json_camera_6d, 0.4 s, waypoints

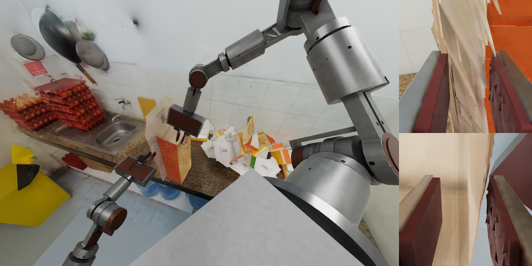R -94 33 629, -30 74 61, 90 43 -7, 19. L -251 112 683, 34 -52 79, 92 36 -16, 16. Base. Head -36 43. Camera 951, 1 -73 -68
{"right": {"position": [-0.094, 0.033, 0.629], "rotation": [0.312, -0.524, 0.792, 0.901, 0.428, -0.072], "gripper": 0.019}, "left": {"position": [-0.251, 0.112, 0.683], "rotation": [0.205, -0.775, -0.597, 0.918, 0.364, -0.158], "gripper": 0.016}, "base": [0.000, 0.000, 0.000], "head": [-0.622, 0.750]}

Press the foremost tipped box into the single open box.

{"right": {"position": [-0.094, 0.033, 0.629], "rotation": [0.311, -0.527, 0.791, 0.903, 0.424, -0.073], "gripper": 0.084}, "left": {"position": [-0.250, 0.112, 0.683], "rotation": [0.204, -0.775, -0.598, 0.918, 0.364, -0.158], "gripper": 0.014}, "base": [0.000, 0.000, 0.000], "head": [-0.619, 0.750]}
